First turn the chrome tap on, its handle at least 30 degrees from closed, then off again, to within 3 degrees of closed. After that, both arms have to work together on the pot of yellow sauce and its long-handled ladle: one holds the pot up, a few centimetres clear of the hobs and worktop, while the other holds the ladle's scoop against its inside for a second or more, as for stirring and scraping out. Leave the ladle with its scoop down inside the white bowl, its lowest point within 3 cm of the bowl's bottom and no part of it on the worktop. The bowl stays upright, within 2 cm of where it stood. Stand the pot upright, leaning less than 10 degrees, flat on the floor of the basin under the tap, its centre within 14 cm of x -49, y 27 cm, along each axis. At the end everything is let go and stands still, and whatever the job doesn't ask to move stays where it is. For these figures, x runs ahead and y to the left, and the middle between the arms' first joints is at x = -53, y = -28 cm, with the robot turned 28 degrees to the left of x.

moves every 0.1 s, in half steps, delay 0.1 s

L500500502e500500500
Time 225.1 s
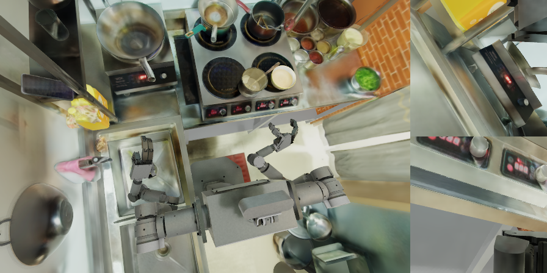C577 R641773331479536591405470489124e642773235 L434771287483562577491421561129e475771214

R502504498 L502500511e502498502
R502504498 L500500520498498498500e503498505
L498500530494498497500e505498507
L497500536494498497500e504496509
L496500544494496497500e506496511
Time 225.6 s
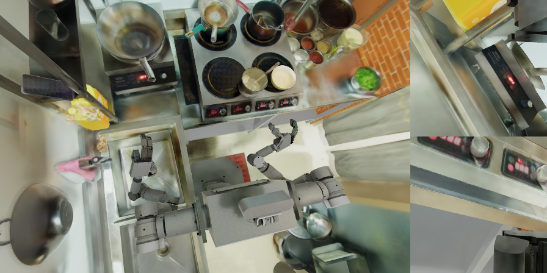C577 R641773331479536591405470489124e642773235 L433771291482564575489423563129e476771215

L496502552493494497500e508496514
L497502558493494497500e508494514
L496500562491494496500e507494516
L496498566490494498500e507494516
L497496571490492500500e509492518
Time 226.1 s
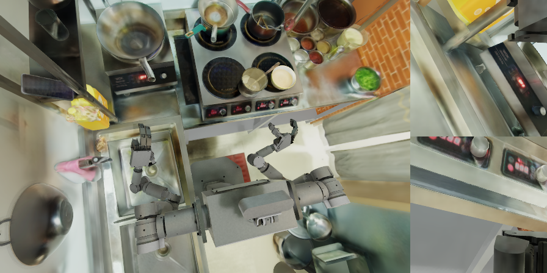C577 R641773331479536591405470489124e642773235 L430772307480570568482429568128e478769218

L498494575488490500500e511492518
L498492577488488500500e513490519
L498490575487488502500e513490519
L498486575487486504500e511490518
L498480573487484506500e512488521
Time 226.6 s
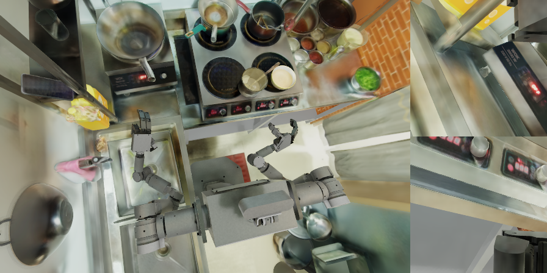C577 R641773331479536591405470489124e642773235 L428770326471577557475437573128e480767223

L499474569489484506500e512488521
L496466566491482506500e510488520
L495460560490480508500e510486520
L494452554490480510500e512486521
L491446545492478511500e510486520
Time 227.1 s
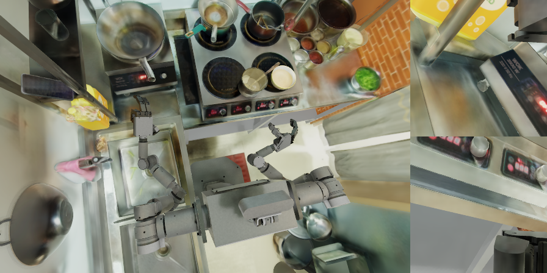C577 R641773331479536591405470489124e642773235 L426762340458580543467442575128e483764227

L489436537494476511500e511486518
L489428528494474509500e513484519
L486422518496472509500e513484519
L485414505500470510500e511484516
L485410495500470510500e511484516
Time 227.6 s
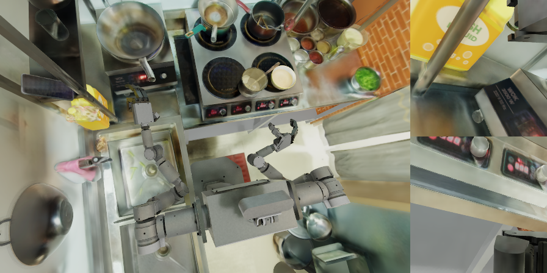C577 R641773331479536591405470489124e642773235 L422743347440576525453442567128e486760232

L487408483501468506500e511484516
L487404471503466507500e510484514
L487404459505468505500e510484514
L488406447507468503500e510484514
L486408434507464505500e508486514
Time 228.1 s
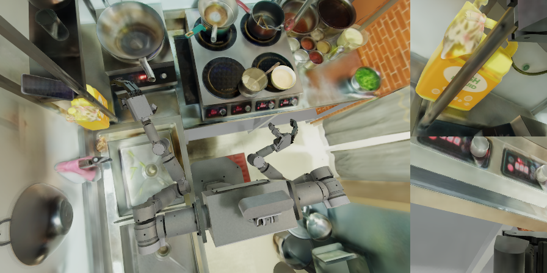C577 R641773331479536591405470489124e642773235 L417718338430571506440436548128e488756236

L498422435512470492500e506486513
L495422422509468496500e508486512
L499432418512470492500e508486512
L500440413512470492500e506488509
L503450409512472492500e507488507
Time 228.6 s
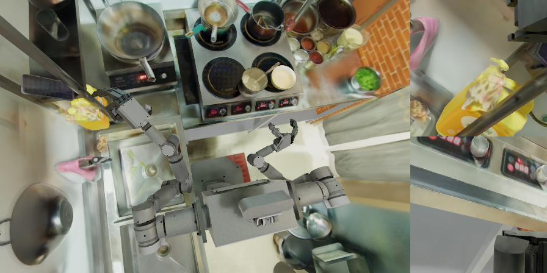C577 R641773331479536591405470489124e642773235 L415701317435576494425438523127e490753239

L505460409514474490500e507490507
L507468412512476488500e504488509
L508476416513478486500e504488509
L511486421513480486500e504488509
L512492425511482486500e505490507
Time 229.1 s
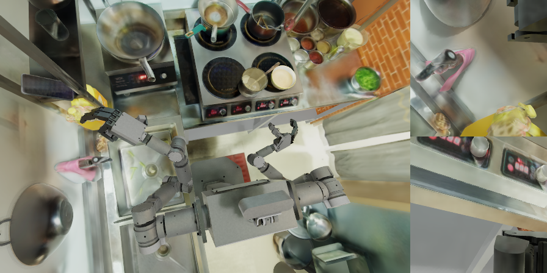C577 R641773331479536591405470489124e642773235 L417694297445582489417444501127e491750240

L513496433511484486500e504490509
L512500439511486486500e503490507
L512504447509488487500e503492505
L513504456508490489500e501494504
L511504463506492491500e501496504
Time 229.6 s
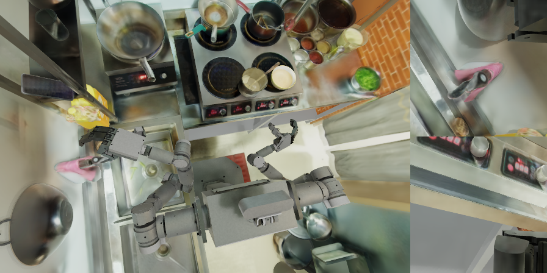C577 R641773331479536591405470489124e642773235 L420695279458590490411457484127e492748242

L508504471505494493500e502496502
L506504481505496495500e502498500
L504500489e502498502
L503498494e500498502
hold
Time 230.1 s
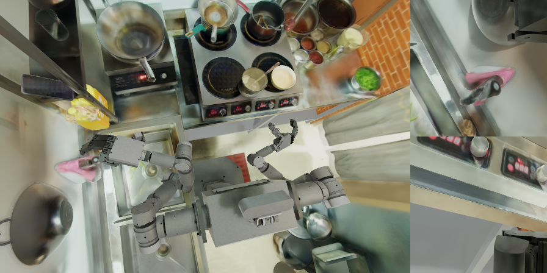C577 R641773331479536591405470489124e642773235 L421696275462592491410461480127e492748242

hold
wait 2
L494502501500500498500e499496506
L473508503497498493500e495492515
L451516503496498487500e488486530
L433520501499498484500e482480539
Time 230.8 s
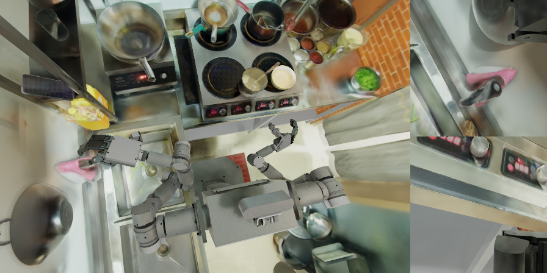C577 R641773331479536591405470489124e642773235 L415697275467594488409465480127e490746246

L421520497503496482500e477476547
L418516491506496481500e474470550
L423512487509498483500e473468548
L435506488510498488500e474472538
L450504486510498492500e480478529
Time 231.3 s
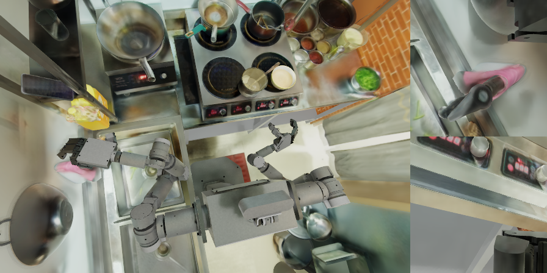C577 R641773331479536591405470489124e642773235 L395702272481598492405480476128e485740256

L469500490507500495500e488486518
L488500498e495494507
hold
hold
hold
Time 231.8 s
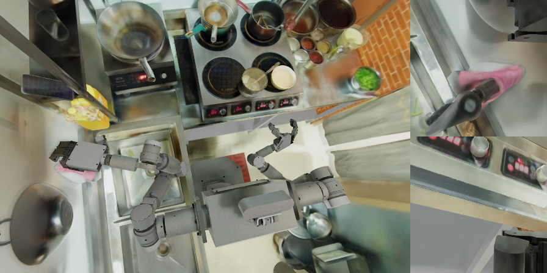C577 R641773331479536591405470489124e642773235 L391702271483598495405483475128e483737259

hold
L500502488500500500480
L498506477500500500480
L497508475502500500511
L495508475
L497504483
L497504483500500500486
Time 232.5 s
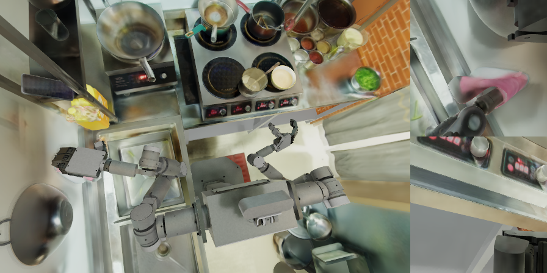C577 R641773331479536591405470489124e642773235 L391703266483598496405483475106e483738259

L496508477500500500486
L497508473500500500505
L497508473
L497506485
L499514496
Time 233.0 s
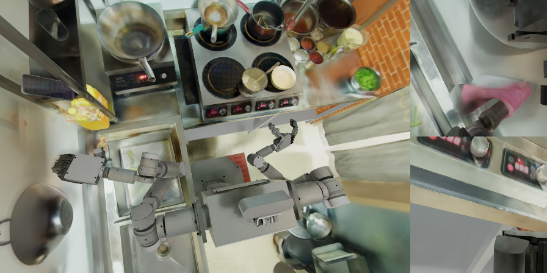C577 R641773331479536591405470489124e642773235 L390704259483598495405482475090e482739258

L500524500
L500528500
L500528500
L502530500
L502526500
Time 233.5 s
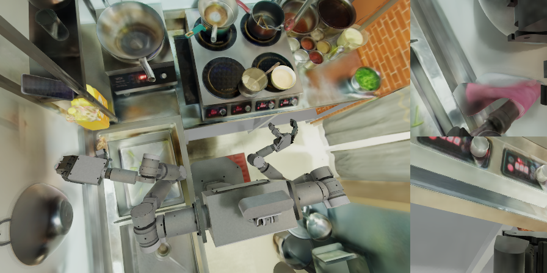C577 R641773331479536591405470489124e642773235 L390712259483599496405483475090e482746253

L506516509
L510508520
L510502524
L509500526
L505500517
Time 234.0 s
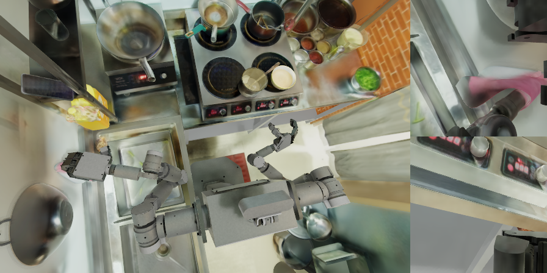C577 R641773331479536591405470489124e642773235 L392714264483598496405482475090e484749249

L501500516
L501500525
L501500518
L497500518
L494500523
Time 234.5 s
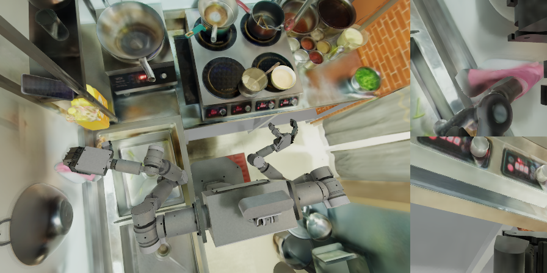C577 R641773331479536591405470489124e642773235 L392714268483598495405483475091e484749249

L497500516
L499500504
hold
L500488500
L500476498
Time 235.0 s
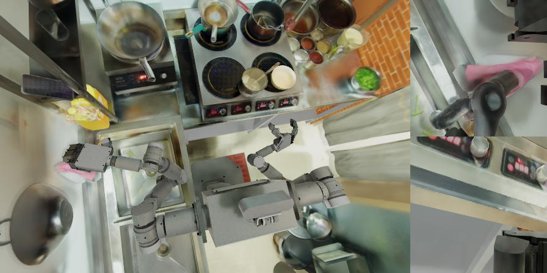C577 R641773331479536591405470489124e642773235 L391713271483598495405482475094e483747251

L500470498
L500472500
L497476507
L493478513
L491478515
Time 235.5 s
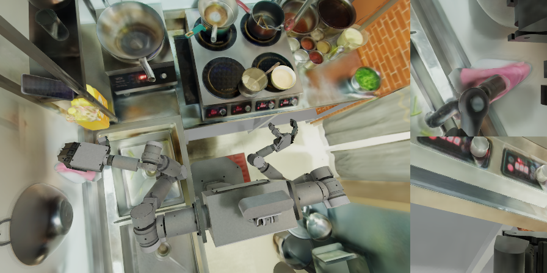C577 R641773331479536591405470489124e642773235 L391706272483598495405482475093e483741256

L491476515
L491476515
L494484509
L498494502
hold
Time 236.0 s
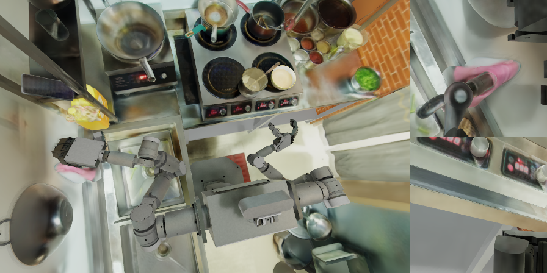C577 R641773331479536591405470489124e642773235 L389702275483598495405482475093e481737260

hold
hold
R500500500500500500496 L489504506
L480508510
R500500500500500500505 L476510510
R500500500500500500495e485496483 L476510510
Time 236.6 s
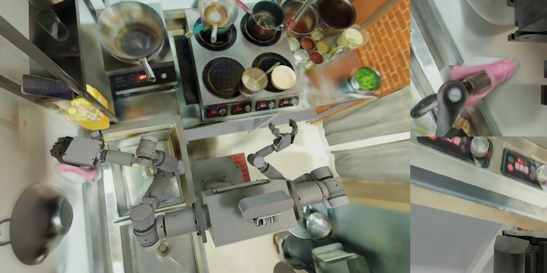C577 R641773331479536591405470489116e642773235 L386703276483598495405482475093e480738261

R500500500500500500495e483496481 L476508510
R500500500 L476508510
R500498500500500500496 L485518505
L496526501
R500498500 L500530500
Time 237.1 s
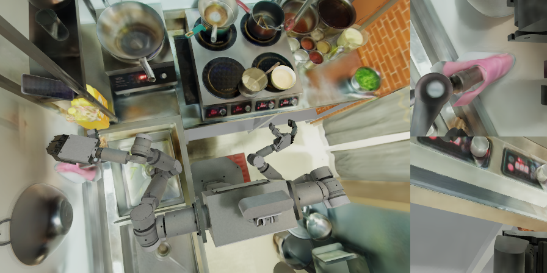C577 R641773331479536591405470489102e640772233 L381707278483598496405483475093e476740260

L500518500
R500496500500500500496 L502518498
R500496500e490496488 L502524498
R500496500e490496490 L502526498
R500494500500500500496 L513514496
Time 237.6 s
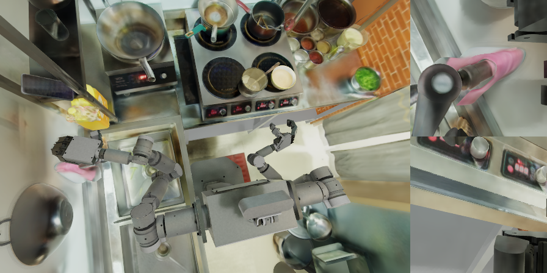C577 R640773331479536591405470489097e639772232 L381713278483599496405483475093e477745256

R500492502500500500495 L523506494
R500494500 L517502495
R500492500500500500496 L516502493
R500488502 L523500488
R500490502 L518502489
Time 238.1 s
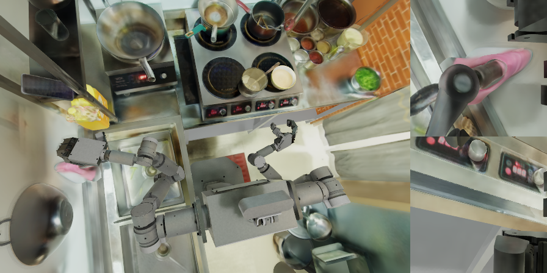C577 R641771331479536591405470490084e638772232 L387714276483598496405482475091e480747253

R500488502500500500496 L514502488
R500484500500500500495 L517500483
R500488500 L512500488
R500484502500500500496 L508500489
R500478502 L509500483
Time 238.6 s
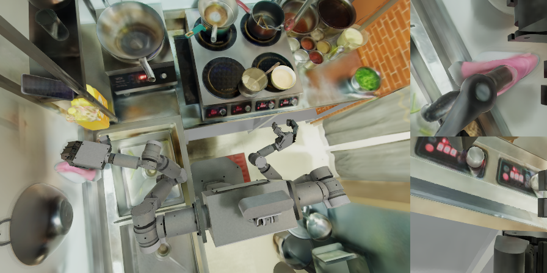C577 R641768331479536591405470490078e638772232 L390714273483598496405482475092e483747251

R500472502502500500494 L510502481
R500472502 L509502483
R502480502 L506500489
R502478502500500500496 L501500494
R500474502500500500495
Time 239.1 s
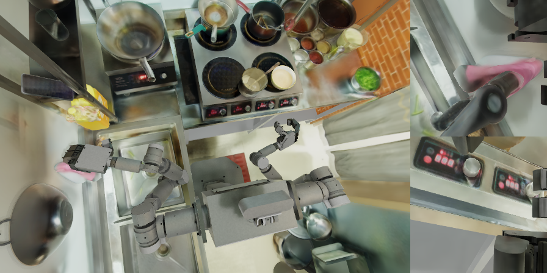C577 R641762331479536591405470490066e637772232 L392714270483598496405483475093e485748249

R500472502
R500472502500500500496 L499492504
R499470504e479494494 L496482509
R499470504e477494494 L496478511
R500478502 L496482509
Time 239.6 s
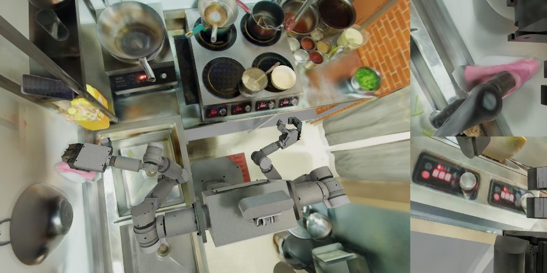C577 R640754332478536591405470489053e634771233 L391712271483598495405483475093e485746251

R500480500500500500495 L497480504
R502478502500500500495 L500476498
R502478502 L502472498
R500478502 L502472498
R500478502e479492494 L500472498
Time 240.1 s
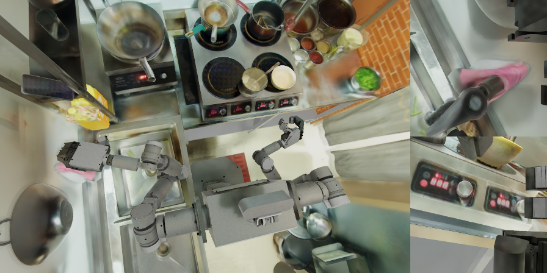C577 R640749333479537591405470489048e631770233 L391705271483598495405482475093e485740256

R500480500e479492494 L500474498
R500490500 L502486500
hold
hold
hold
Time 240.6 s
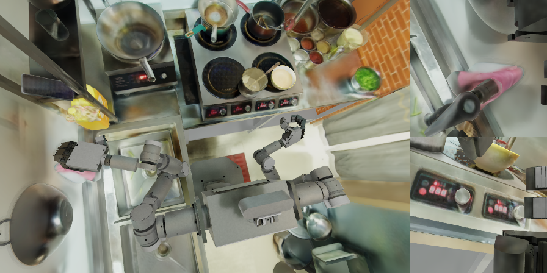C577 R640746333478536591405470489048e629769233 L391701271483598495405482475093e485736259

R499494508500498498500e501502504
R490478529503490494500e512506521
R481454555509478487500e529510542
R471426580514470480500e541512561
R460398590519464473500e552508581
R450372590525460466500e561502597
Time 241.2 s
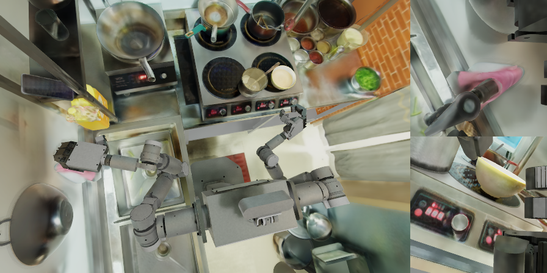C577 R634731349464532588407486467048e637770246 L391701271483598495405482475093e485736259

R444348583528460461500e569492609
R439328566533460455500e573478618
R436314539538462452500e576464616
R437314512540468451500e574450612
R439322486542472451500e572440603
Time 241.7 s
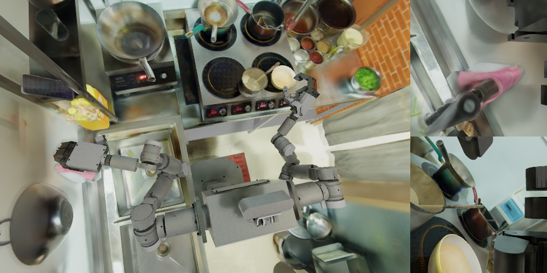C577 R617687363447526581428536441048e655764273 L391701271483598495405482475093e485736259

R444338465541476455500e569434588
R452362452538482458500e560434572
R461390450533488464500e548440556
R472422456525492474500e535452539
R483456470515496487500e520472522
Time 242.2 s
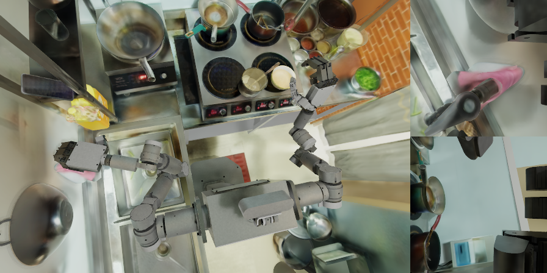C577 R606654352443520580456575450048e669751290 L391701271483598495405482475093e485736259

R494484489505498495500e509490508
R500496498
hold
hold
hold
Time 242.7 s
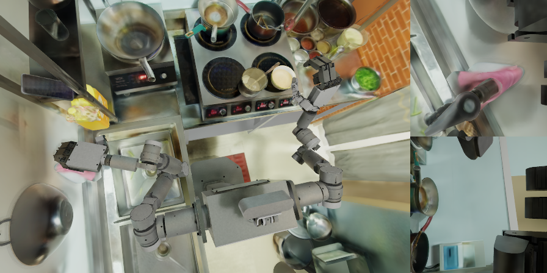C577 R605652351442519579458577451048e672747293 L391701271483598495405482475093e485736259

R493506505499500496500e504498501
R474530518495498483500e514494501
R451562533490496470500e527490499
R436594547486496457500e535486498
R433624552483494448500e543482498
R443646554480490445500e552476496
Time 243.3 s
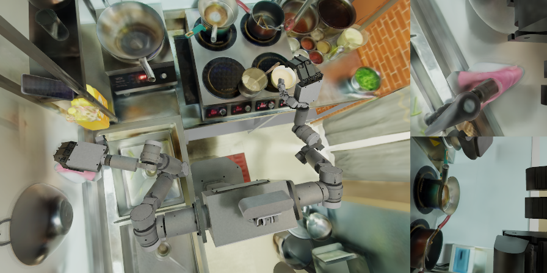C577 R594668358448540576480580444048e677745292 L391701271483598495405482475093e485736259

R460660551476488445500e554472494
R482662543476486446500e554468492
R500654531474484454500e554466492
R520638522477486461500e552464492
R530614514477486469500e547466491
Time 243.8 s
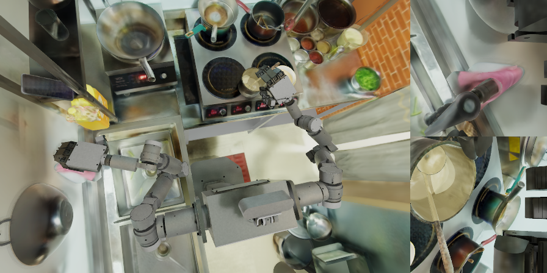C577 R589712370470577556527564428048e692737290 L391701271483598495405482475093e485736259

R537588509482488476500e538468491
R534562502485490485500e530474490
R530540504492494488500e523480494
R518522501495496493500e515486497
R505508497e506490499
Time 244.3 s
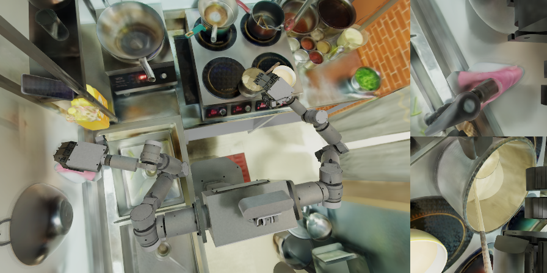C577 R596727372477586545540551424048e699731289 L391701271483598495405482475093e485736259

hold
hold
hold
hold
R499512504
R499522506
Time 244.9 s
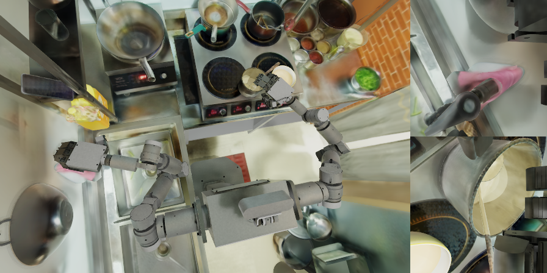C577 R597728372477587544541550423048e699731288 L391701271483598495405482475093e485736259

R499526506
R499528506
R497528506
R498528502500500502495
R500528500500500502495
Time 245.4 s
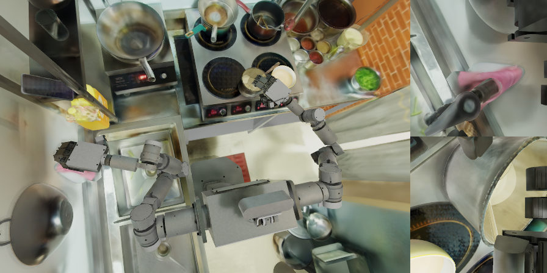C577 R596735373477587544541550423045e696737286 L391701271483598495405482475093e485736259

R500530500
R498528500
R498526500
R500516500500500500460
R500504500500500500460
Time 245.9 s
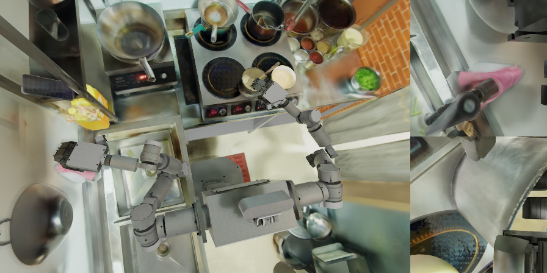C577 R596741373477587544541550423021e693743284 L391701271483598495405482475093e485736259

hold
hold
hold
R489500494500510500500
R478500490500520500500
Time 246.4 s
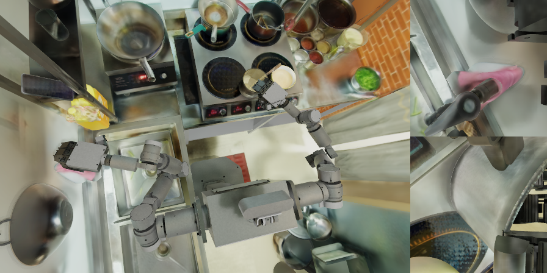C577 R596742373478587545538550422000e692744284 L391701271483598495405482475093e485736259

R476500487500524500500
R476500487500524500500
R476500487500524500500
R474500487498522502500
R472500487498522502500
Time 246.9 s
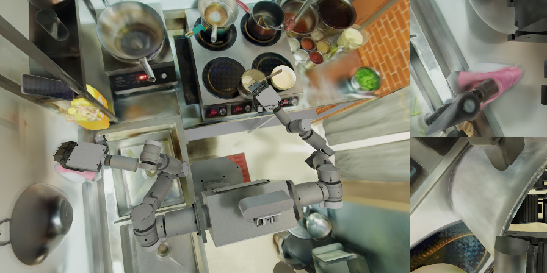C577 R589742370489587549521550416000e687747285 L391701271483598495405482475093e485736259

R472500489500524500500
R474500489500524502500
R474500489500522502500
R471498490500524502500
R471498490500524502500
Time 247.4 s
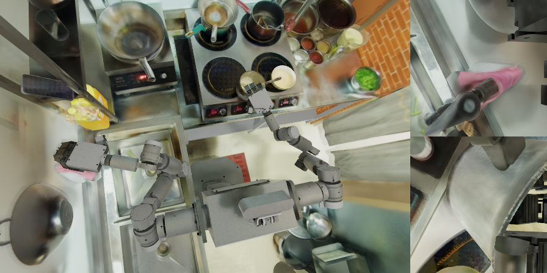C577 R582742367500586550502550414000e670755284 L391701271483598495405482475093e485736259

R471498490500524502500
R471498492500524500500
R473498493500522500500
R473498493500522502500e404520457
R473498493500524502500e396516450
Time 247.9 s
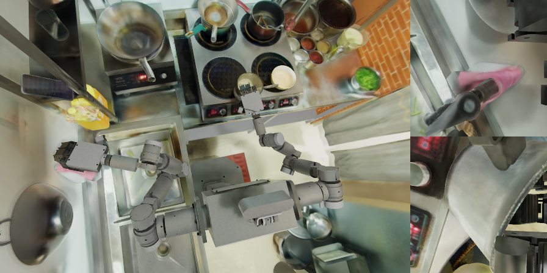C577 R575742365511586549483551415000e648761279 L391701271483598495405482475093e485736259

R473498493500522502500
R485500495500512500500
R496498497
R500500500500500500540
R500500500500500500540
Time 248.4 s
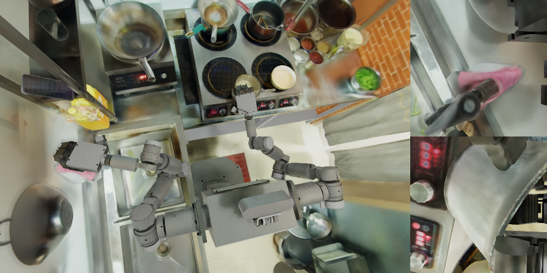C577 R571742364515587548475550417019e635763273 L391701271483598495405482475093e485736259

R500500500500500500530
R500500500500500500512
R500500500500500500505
hold
hold
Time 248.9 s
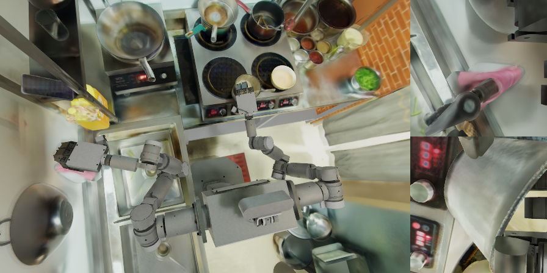C577 R571742364515586548475550417048e635763273 L391701271483598495405482475093e485736259

hold
R500488500
R500476500
R500472500e481496494
R500472500e478498490
R498470500
R498472500
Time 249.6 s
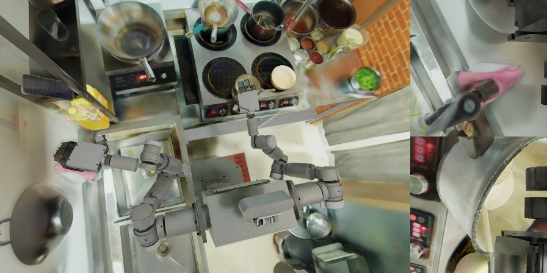C577 R572735364516586548475550417048e631762273 L391701271483598495405482475093e485736259

R500472500
R500478500
R498476500e480494496
R498472500e478494496
R498472500
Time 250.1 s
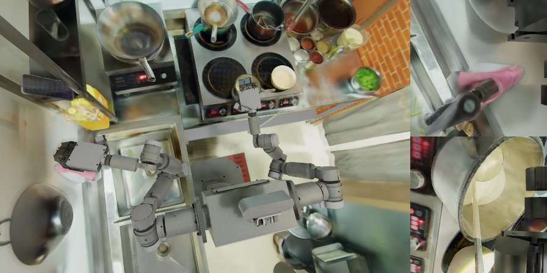C577 R572729364516586548475551418048e629760274 L391701271483598495405482475093e485736259

R500472500
R500472500
R498470500
R498472500
R500478500e482492499
